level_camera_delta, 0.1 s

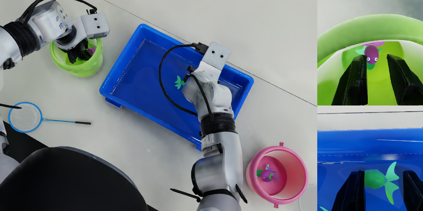R 113 724 252, 20 88 44, 88 4 -47, 36. L -176 700 310, 20 98 4, 33 -3 -94, 25. Camera 744, 0 97 24, 100 0 0

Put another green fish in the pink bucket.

R502480499500500500495 L500481501500500500501
